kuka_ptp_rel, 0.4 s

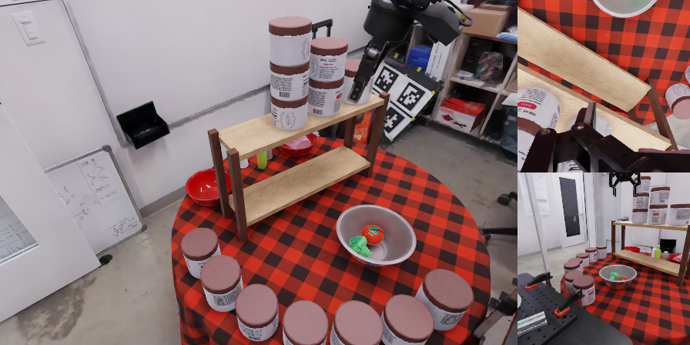R joints -95 9 92 -118 -5 131 -21, 599 -39 444, 22 9 -97, -34 94 1, 88. Camera 294 493 720, 59 -50 -63, -68 -73 -5

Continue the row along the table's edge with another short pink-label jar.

PTP_REL {A1 19.16, A2 6.45, A3 -13.68, A4 13.39, A5 -12.14, A6 -6.12, A7 23.43}
